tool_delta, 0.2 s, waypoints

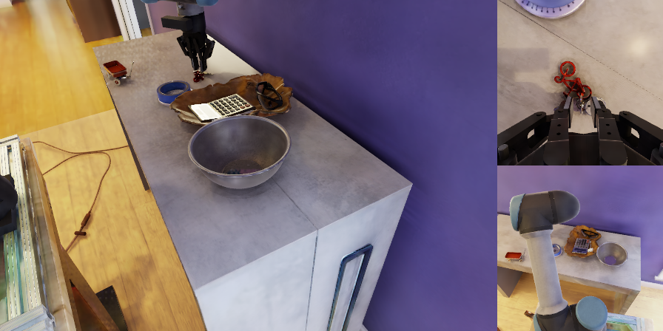R -180 406 995, 0 100 -1, -85 0 52, 23. Camera 440, -4 64 77, 100 6 0

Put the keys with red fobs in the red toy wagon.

R500500500500500500477
